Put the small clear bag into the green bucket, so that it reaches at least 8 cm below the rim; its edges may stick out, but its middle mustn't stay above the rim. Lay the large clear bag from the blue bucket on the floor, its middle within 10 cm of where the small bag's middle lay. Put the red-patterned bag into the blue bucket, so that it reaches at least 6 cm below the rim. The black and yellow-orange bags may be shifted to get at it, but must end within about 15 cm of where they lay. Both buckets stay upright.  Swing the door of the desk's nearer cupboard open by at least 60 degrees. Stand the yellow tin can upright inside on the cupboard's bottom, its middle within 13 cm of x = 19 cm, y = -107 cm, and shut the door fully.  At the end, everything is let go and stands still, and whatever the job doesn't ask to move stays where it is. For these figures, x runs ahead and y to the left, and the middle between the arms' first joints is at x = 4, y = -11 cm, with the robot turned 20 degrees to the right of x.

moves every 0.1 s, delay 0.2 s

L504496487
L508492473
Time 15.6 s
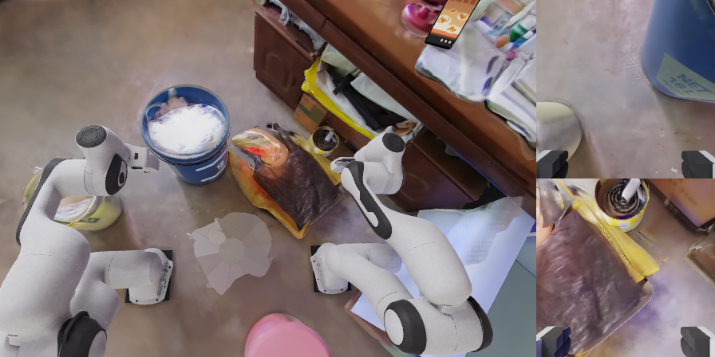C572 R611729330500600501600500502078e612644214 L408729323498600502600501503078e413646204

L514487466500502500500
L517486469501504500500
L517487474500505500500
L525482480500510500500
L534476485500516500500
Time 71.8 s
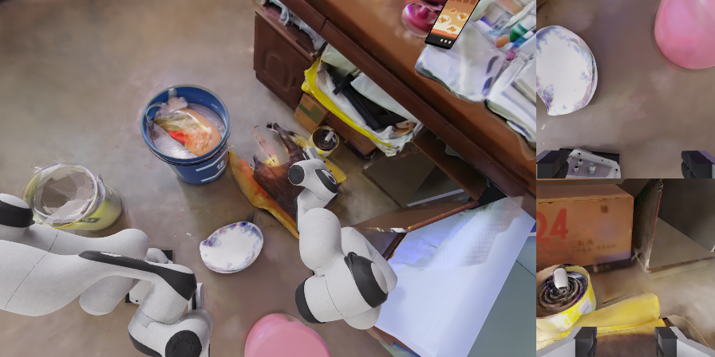C572 R598756344564568535548500412038e561656232 L476724205500600500513500401078e369651256

R508523531e473518544
R507523530
R504522527
R505522527501500500496
R508522529
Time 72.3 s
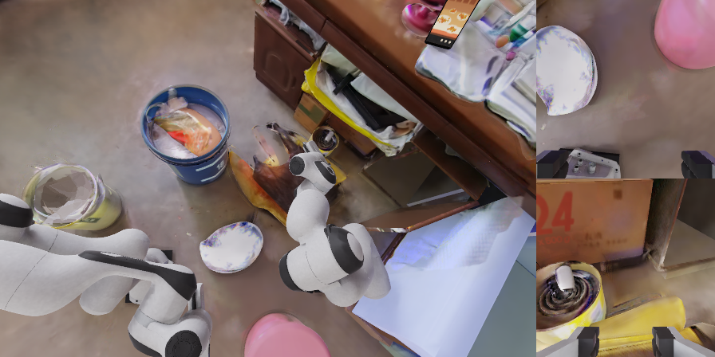C572 R600767357564568535548500412037e552663251 L476724205500600500513500401078e369651256

R508522528
R514519525e490523533
R522516522e493522531
R526515519
R521514515
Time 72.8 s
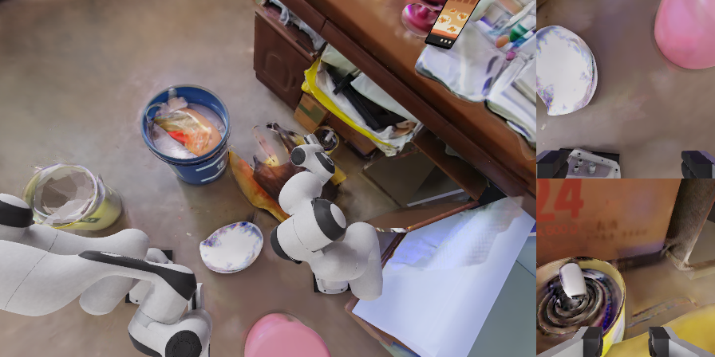C572 R608777371564568536548500412032e548672269 L476724205500600500513500401078e369651256

R517512513
R513512508
R511512506
R505506503500499500468
R501501501500500500468
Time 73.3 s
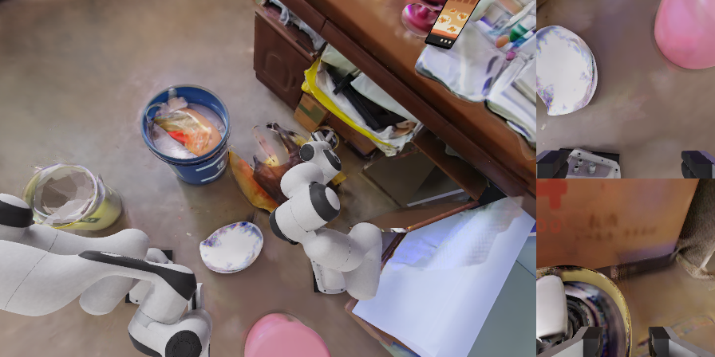C572 R617784376564568536548500412032e548678280 L476724205500600500513500401078e369651256

R499499499500500500483
hold
hold
hold
R500496499
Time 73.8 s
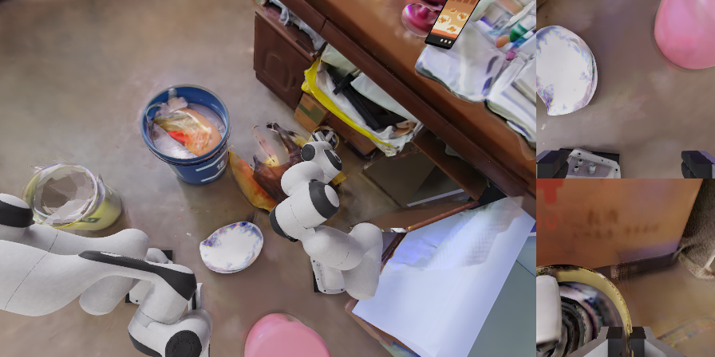C572 R617784377564568536549501413004e549679281 L476724205500600500513500401078e369651256

R500493499
R499482498
R499474497
R495470489499501500496
R492473482499502500496
R487476476499503499496
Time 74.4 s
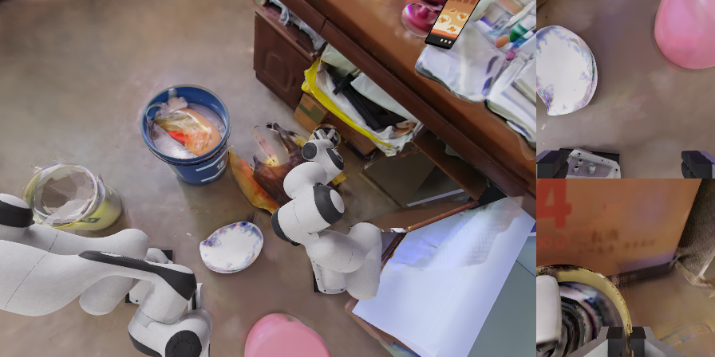C572 R616775375563569536548501412004e550673275 L476724205500600500513500401078e369651256

R486476475500504499496
R491485485500503500496
R498495495
R504501503e496505503
R503500503e496505502
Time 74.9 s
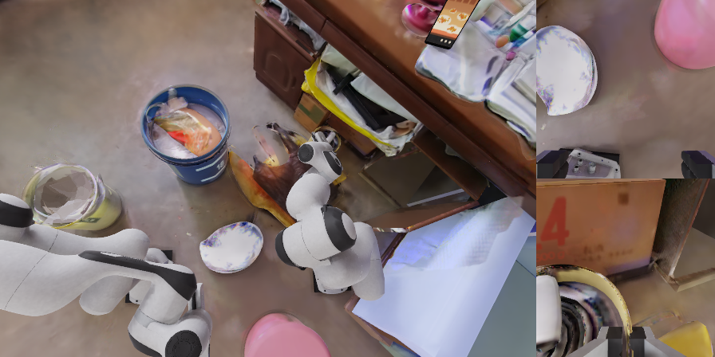C572 R611766366565569532544500410004e551665261 L476724205500600500513500401078e369651256

hold
hold
hold
hold
hold
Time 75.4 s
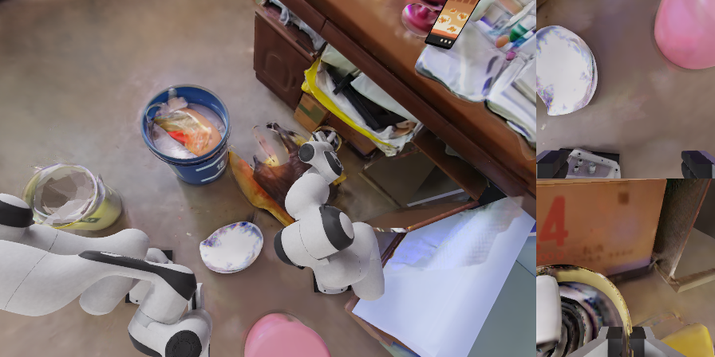C572 R611766367565569532544500410004e550666262 L476724205500600500513500401078e369651256

hold
hold
R503500496500501500496
R506500492
R514500481500504499496
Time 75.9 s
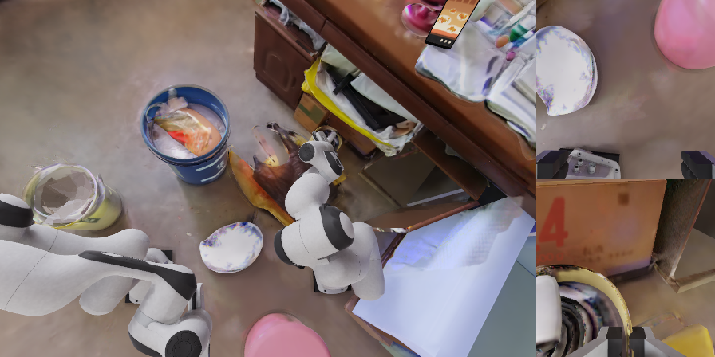C572 R612766367565569532544500410004e550666261 L476724205500600500513500401078e369651256

R519499473500506500496
R521499469500506500496
R520499470501506500496
R519500470501506500496
R519500471500506500496
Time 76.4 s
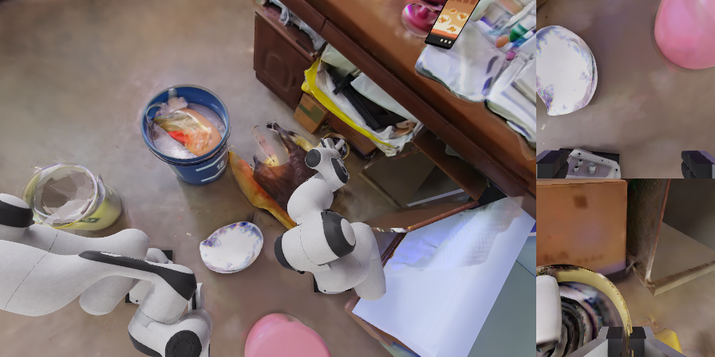C572 R622766354568568525535500406004e551665257 L476724205500600500513500401078e369651256

R520499471500506500496
R521499471500506500496
R520499470500506500496
R519500470501509500496
R520501470501511500496
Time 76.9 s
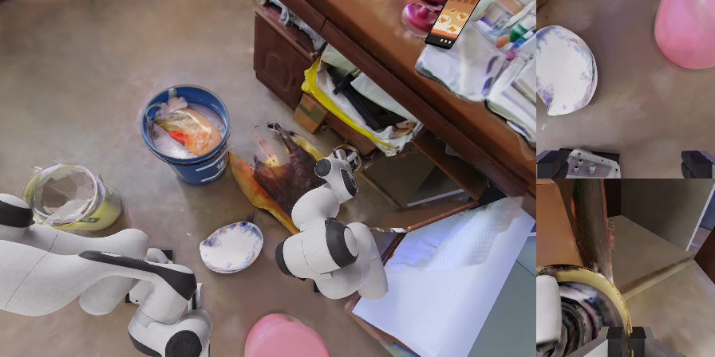C572 R633766339571568517524500403004e551663253 L476724205500600500513500401078e369651256

R520501471500512500496
R519501472500514500496
R519502471500516500496
R518503471500518500496
R519504472500519500496
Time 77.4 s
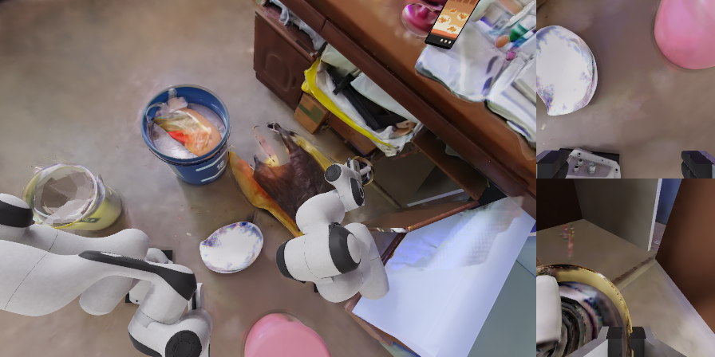C572 R643766326573568502502501400004e552663251 L476724205500600500513500401078e369651256

R521504474499519500496e497506516
R522505476500518501496e496507521
R529504485500512500496
R533504493499506500496
R534505498500504500496
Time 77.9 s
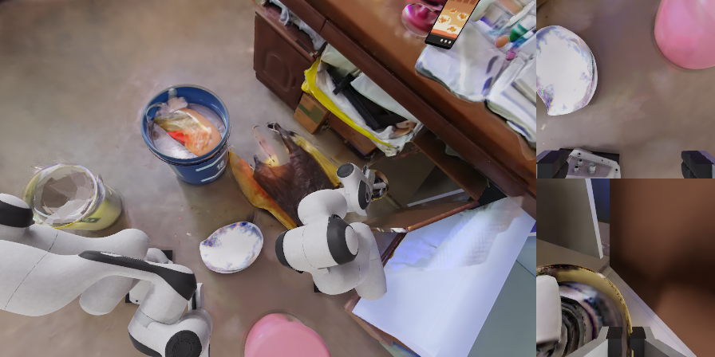C572 R655768311570568477468501405004e552664261 L476724205500600500513500401078e369651256

R532505507500498500496
R529504516500492500496
R529503518500490500496
R531503518499490500496
R530503521500488500496
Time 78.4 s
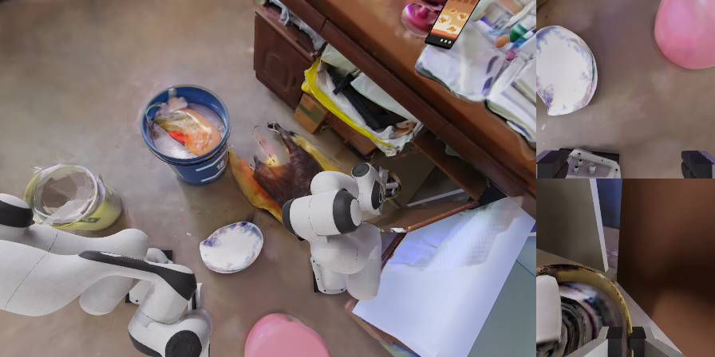C572 R672770315571568481473501404004e559667281 L476724205500600500513500401078e369651256

R529504521500488500496
R529503520500489500496
R529504520500489500496
R529503521500488500496
R529504520500488500496
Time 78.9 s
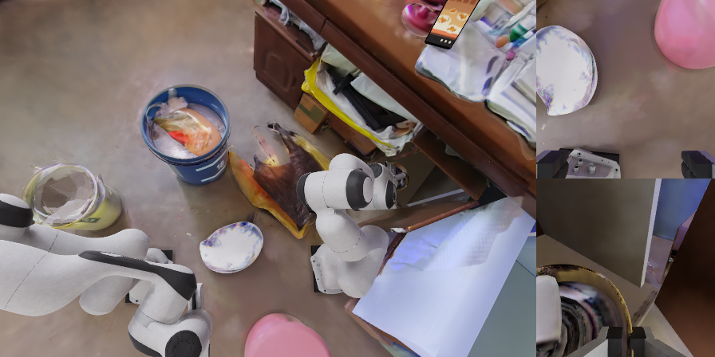C572 R686771325573568494492500400004e570670297 L476724205500600500513500401078e369651256

R529503520500489500496
R529503522500489501496
R527506521500489501496
R525507518500490501496
R515506511500494500496
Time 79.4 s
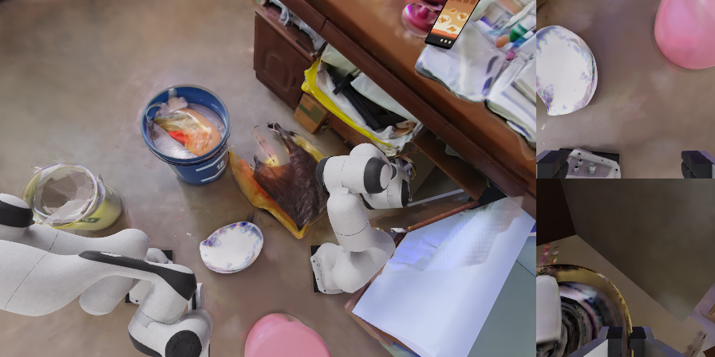C572 R702772337572568511515500401004e587674310 L476724205500600500513500401078e369651256

R506508506
R499511505
R500509503501500500529
R502503501501499500529
R501499500501499500524
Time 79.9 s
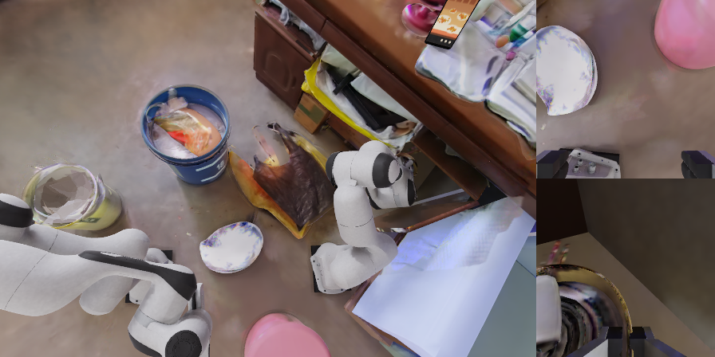C572 R707776340572568515520499402006e594677315 L476724205500600500513500401078e369651256

hold
R497501500
R498501500
hold
hold
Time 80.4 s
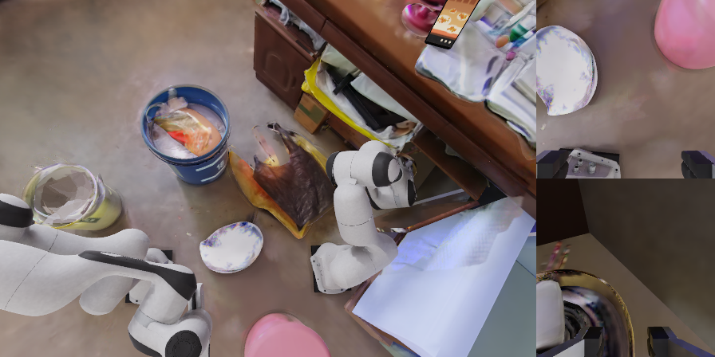C572 R707776340572568516521500402030e595678315 L476724205500600500513500401078e369651256

hold
R498485498
R497470497
R496475497
R497492498
R500504499
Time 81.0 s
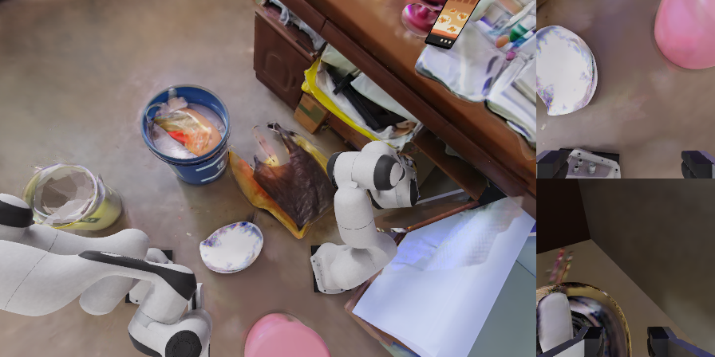C572 R706768340572568516521501402030e594674313 L476724205500600500513500401078e369651256

R502502500
hold
hold
hold
hold
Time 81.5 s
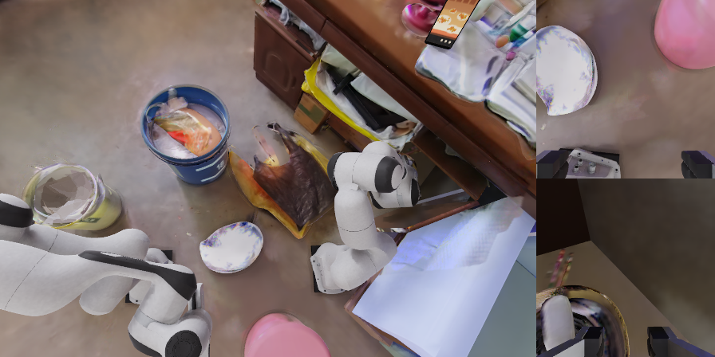C572 R706769340572568516521500402031e593669309 L476724205500600500513500401078e369651256

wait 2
R490491493500504503500
R480482487502508506500
R466469479503512509500
R461464475503513510500
R459463473502514510500
R458463474502513510500
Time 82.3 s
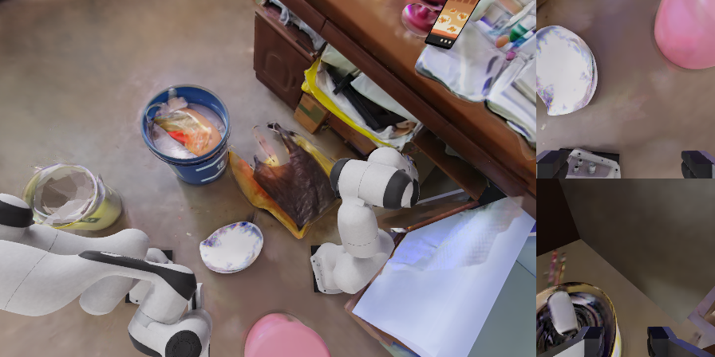C572 R698761333567574510508506401031e589658295 L476724205500600500513500401078e369651256

R459465474500512509495e467482417
R457467473500511511495e466492416
R452466471498510512485e461503414
R449464471496508512494e458514416
R449462473495506510487e459523421
